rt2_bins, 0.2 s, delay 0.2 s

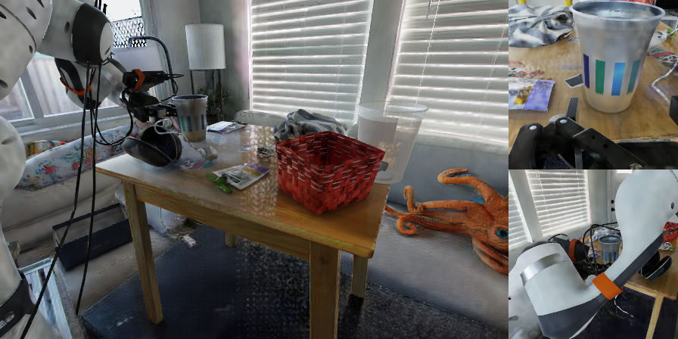R 471 328 51, 21 -95 -23, -98 -22 3, 88. Camera 102 -429 226, 62 68 -39, 73 -68 -2

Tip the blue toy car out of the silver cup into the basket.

0 128 126 124 127 128 128 0
